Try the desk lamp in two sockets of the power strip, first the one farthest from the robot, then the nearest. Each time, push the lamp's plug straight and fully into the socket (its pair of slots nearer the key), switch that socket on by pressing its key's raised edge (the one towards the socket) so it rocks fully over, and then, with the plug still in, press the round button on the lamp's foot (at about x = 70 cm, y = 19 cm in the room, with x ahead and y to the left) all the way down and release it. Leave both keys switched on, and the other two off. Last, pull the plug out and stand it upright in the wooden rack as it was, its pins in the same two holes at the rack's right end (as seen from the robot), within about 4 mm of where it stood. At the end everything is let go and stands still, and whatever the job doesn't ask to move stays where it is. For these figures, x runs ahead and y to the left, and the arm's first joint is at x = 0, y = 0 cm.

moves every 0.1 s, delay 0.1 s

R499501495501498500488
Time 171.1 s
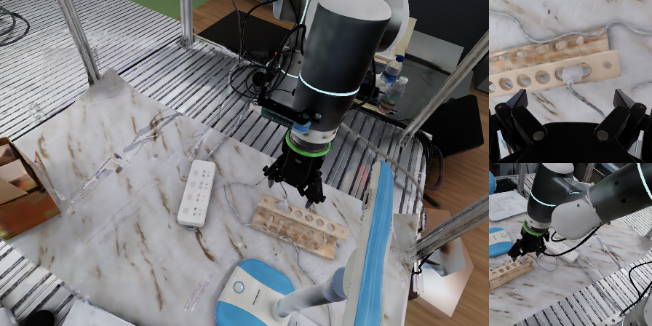C553 R548647337503599489582491444096e553481442

R499502490502496500489
R497504488503493501472
R495506489505489502483
R494508494506488503473
R494508496506489503488
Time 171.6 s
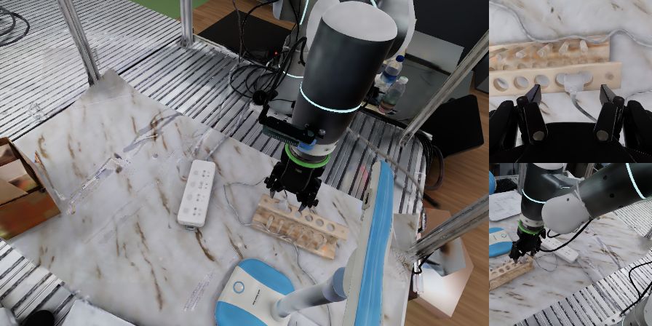C553 R547649335502600496589496455069e552482436

R497504498504494501489
R500501497
R500499497
hold
hold
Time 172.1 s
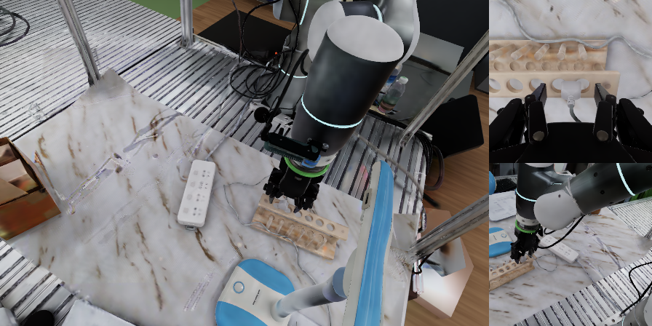C553 R546650335500600500593500462058e552484432

hold
R500500500500500500460
R500500500500500500460
R500500500500500500460
R500500500500500500460
R500500500500500500476
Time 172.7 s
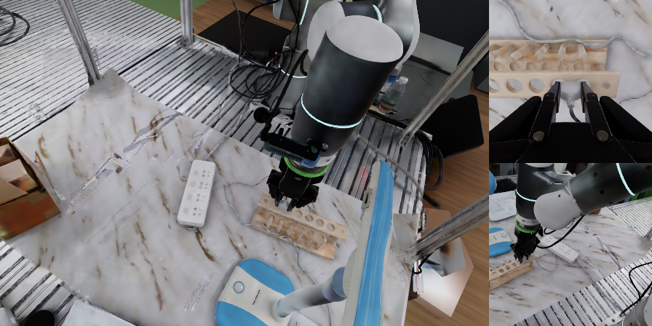C553 R546650335500600500592500462024e552484432

R500500500500500500476
R500500500500500500476
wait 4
R500499499
R500497498
R500495498
R500494498499500500490
R501492498
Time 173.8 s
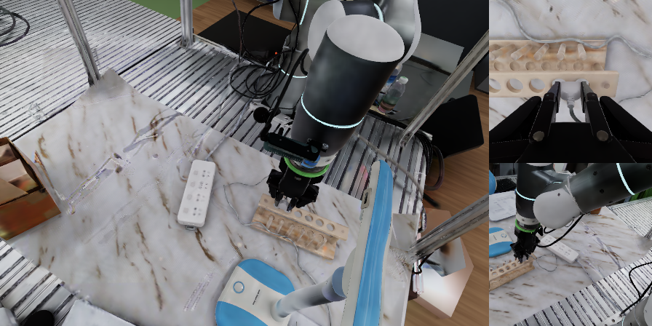C553 R546650334500600501592500462024e552483432

R501491498
R501489498
R500487496
R500483495498500501490
R501480496
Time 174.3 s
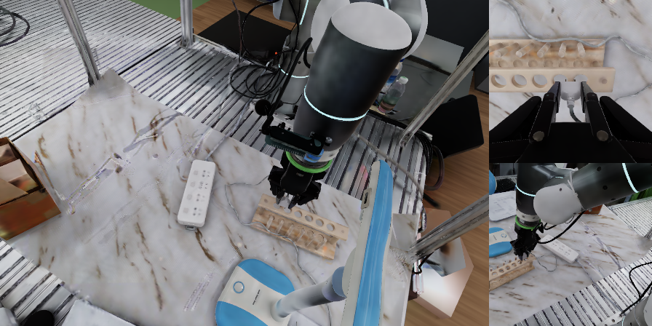C553 R546645334500600500592500462024e552483435

R495480499499502500490
R489480500500505500490
R477489500500512500490
R470498500500517500490
R465504502500519500490
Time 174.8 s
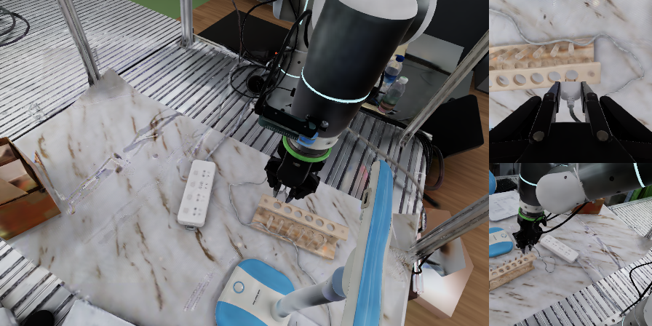C553 R541639334500600500587500451024e552481439

R465507502500519500490
R465507501500520500490
R465506500500520500490
R465506499500519501490
R465506499500519501490
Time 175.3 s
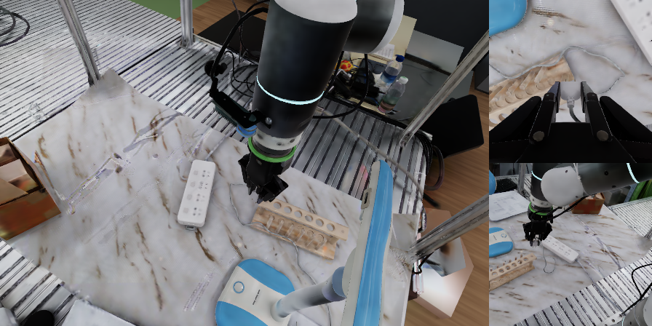C553 R525642335500600500565500424024e550482436

R465506500500519500490
R465506500500520500490
R464505499500520501490
R465506499500519501490
R465506500500519500490
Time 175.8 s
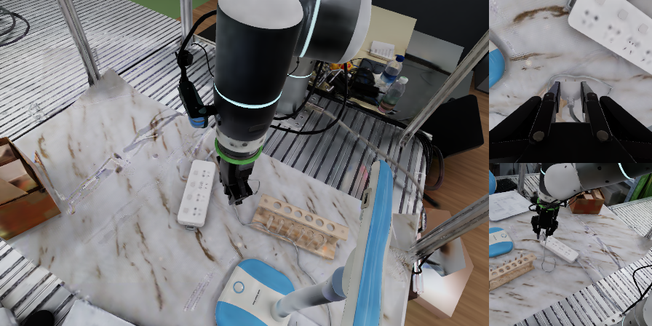C553 R510645335500600501535501406024e548484431

R465506500500520500490
R466507501500520500490
R469509501500520500490
R474512503501518500490
R478515504501516501490
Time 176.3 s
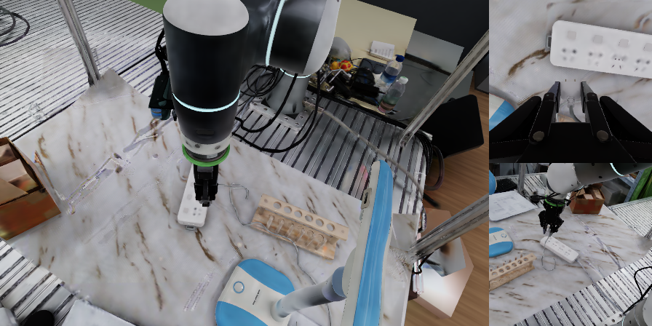C553 R495648336501600501500501400024e544487425

R484523502500510500490
R489531501500504500490
R493524501
R497514500500500500490
R498504498
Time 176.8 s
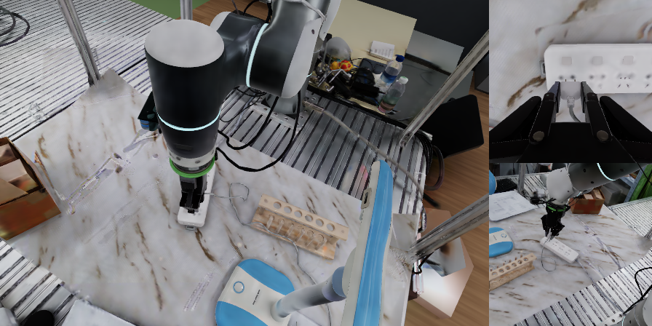C553 R489658336500600501488501401024e542491417

hold
hold
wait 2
R501502501
R500503501
R500504501
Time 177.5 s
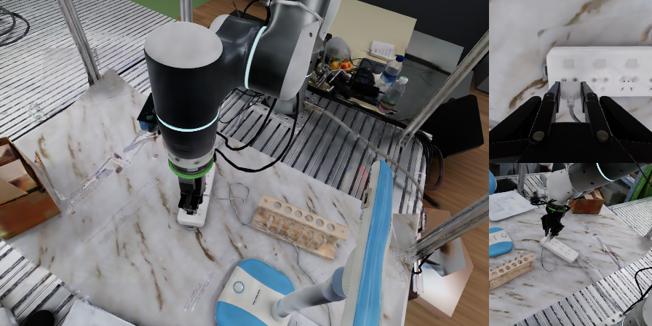C553 R489659335500600500488500401024e541492417

R500504501
R501504501
R501504501
R501505500
R500506500
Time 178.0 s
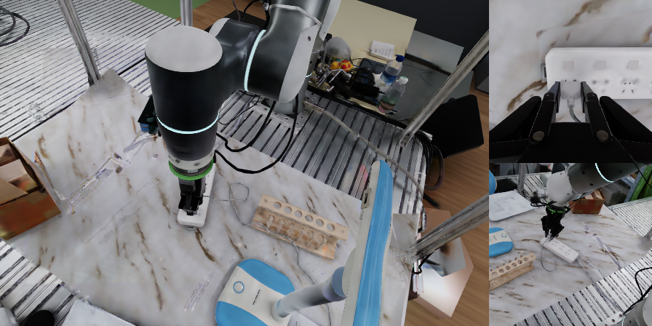C553 R489661336500600500488500401024e541492416

R500504500
hold
hold
hold
R500503499
R500505499
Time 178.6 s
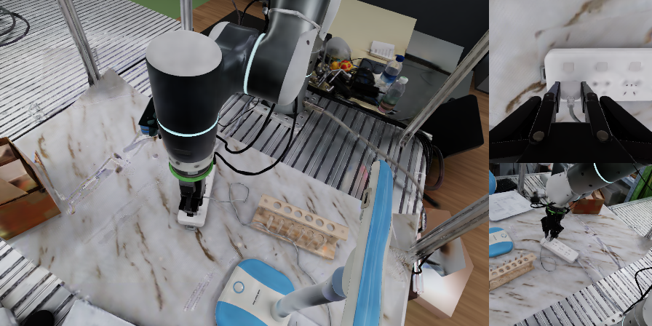C553 R489662336500600500488500401024e541493415

R500506500
R500505500
R500504501
R500503501
R501503501
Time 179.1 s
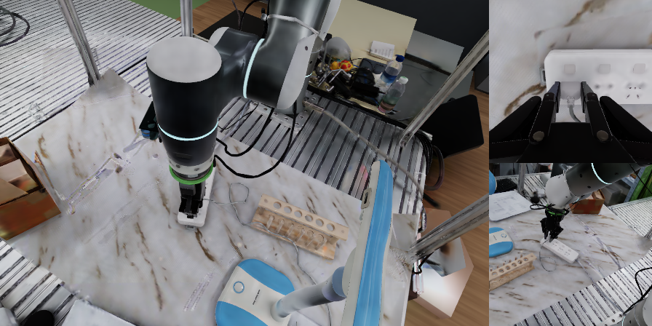C553 R489664335500600500488500401024e540494414

R501504502
R501504502
R501503503
R501503503
R502503503
R502503503
R501503503
R501503503
R501503503
R501503503
R502503503
R502503503
R501503503
R501503503
R501502502501501500522
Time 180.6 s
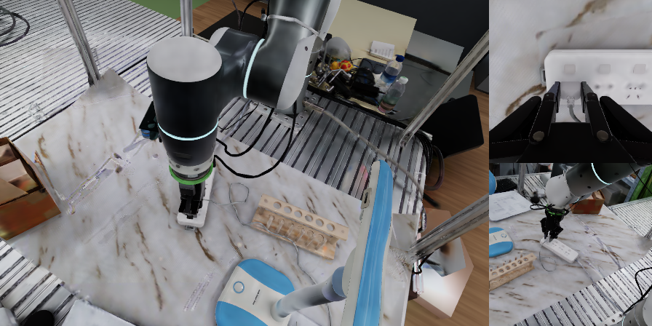C553 R488664335500600499488499401024e540494414

R501501501501501499522
R498501504501500501522
R494501505502499503515
R488498506502499508500
R483496505502500511500
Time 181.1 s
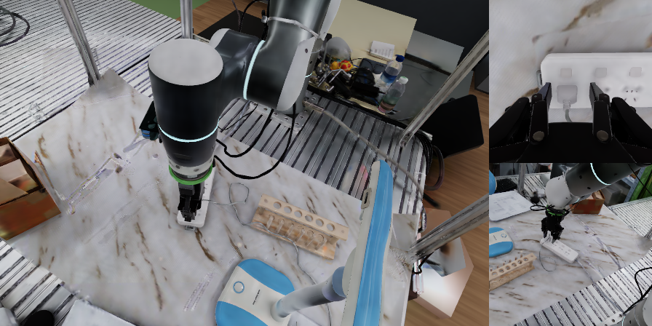C553 R486664336497600501488501401046e541494413

R487497504502499511478
R490498502502499511478
R495499500501500508460
R499500499500500504471
R498500500500500502476
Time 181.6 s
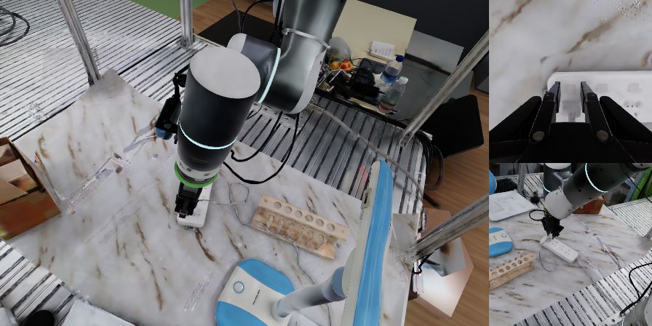C553 R482663335481598503487500401016e548494410

R498499501500500501492
hold
hold
hold
hold
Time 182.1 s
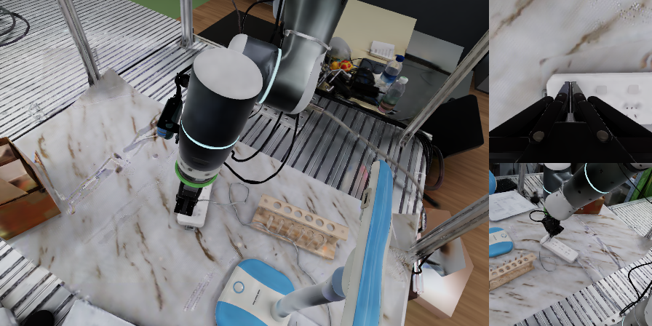C553 R481663336480598503487500401000e549494410

R500501499
R500503500
R500504501
R500505502
R500504502
R501504502
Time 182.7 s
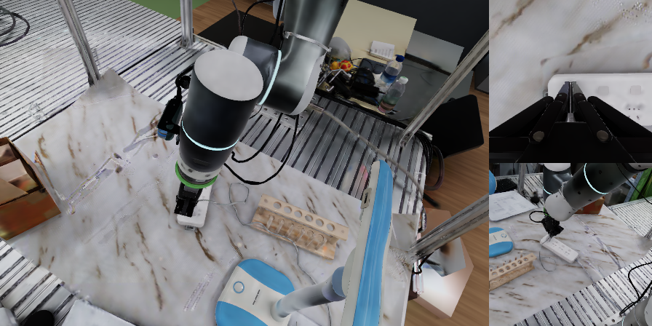C553 R481664335480598502487500401000e549494409

R501503502
R502504503
R502504503
R501504503
R501503503
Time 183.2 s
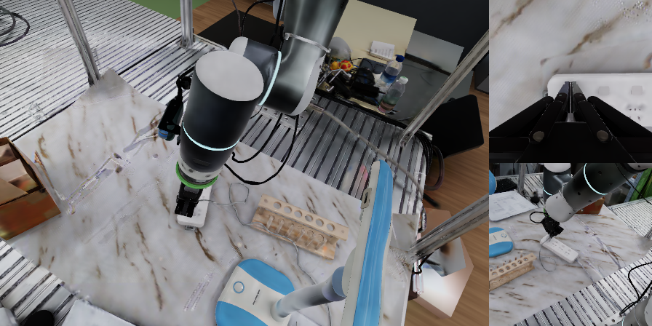C553 R481664335479598502487499401000e549494410

R501503503
R501502503
R501502503
R501502502
R501502502
R501502502
R501502502
R501502502
R501502502
R501502502
R501502502
R501502502
R501503502
R501503502
R501503502
R501503502
R501503502
R501503502
R501503502
R501503502
R501503502
R501503502
R501503502
R501503502
R501503502
R501503502
R500496497499500500500
R499489493
R496473489498500501500
R493458482497500501500
R504463469497494497500
R516474458496488492500
R527485451496486490500
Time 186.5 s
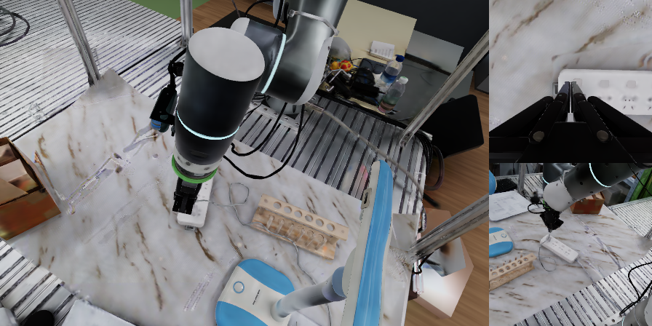C553 R482655331483598501494500400000e548492414

R531490449497486490500
R534493447497486489500
R534493445497486489500
R533492445496485489500
R534492445496485489500
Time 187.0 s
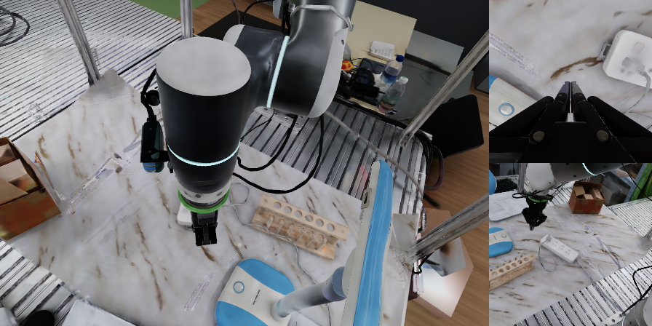C553 R498653311502600497521497402000e542497409

R534493447497486489500
R535493448497485489500
R532499458498486489500
R528505468499487489500
R518516480500492493500
